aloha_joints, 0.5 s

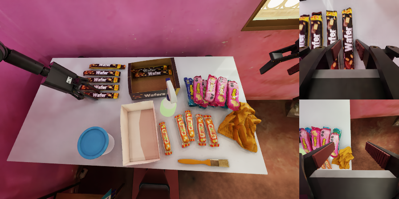R joints -69 60 127 -112 43 143 17, 451 -443 184, 3 -1 -100, -5 -100 1, 85. L joints 66 70 -84 -92 -60 88 55, 430 309 23, -1 -46 -89, -100 5 -2, 41. Camera 168 -13 582, 39 6 -92, 3 -100 -5
[1.153, 1.227, -1.468, -1.599, -1.040, 1.538, 0.966, 0.48, -1.197, 1.050, 2.211, -1.947, 0.758, 2.494, 0.288, 1.00]

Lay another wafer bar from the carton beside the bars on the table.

[1.000, 1.205, -1.446, -1.632, -1.070, 1.635, 0.808, 0.49, -1.200, 1.057, 2.210, -1.956, 0.757, 2.494, 0.293, 1.00]
